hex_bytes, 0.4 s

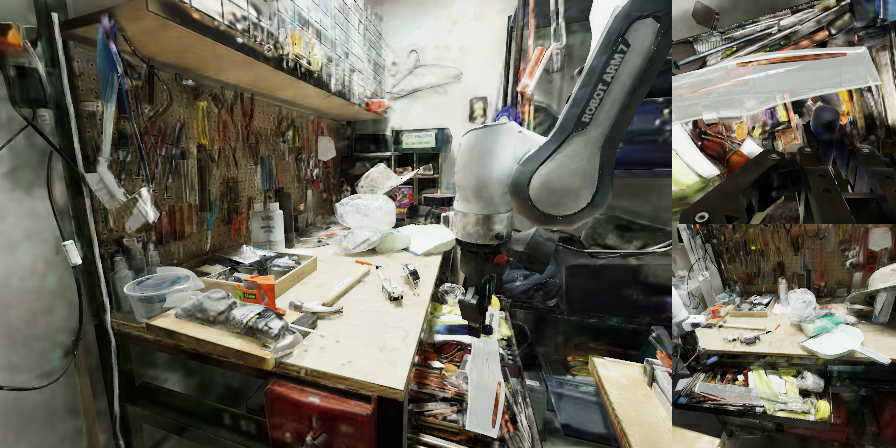R 244 295 533, 5 100 7, -62 9 -78, 20. Camera 291, 0 19 98, 100 2 0

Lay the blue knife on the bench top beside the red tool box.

8008057FB800800800FFF
